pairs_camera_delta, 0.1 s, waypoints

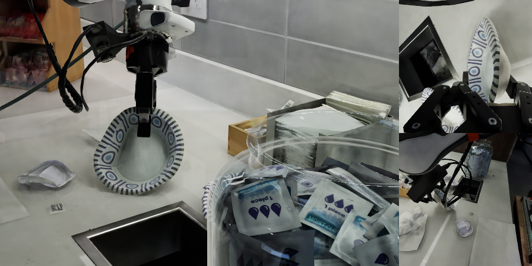R -93 4 900, -1 98 -18, -5 18 98, 54. Camera 406, 0 -93 -36

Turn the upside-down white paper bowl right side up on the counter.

position x=+7 y=+2 z=+27 rotation rx=-1.3 ry=+0.0 rz=-2.0 grip=+1
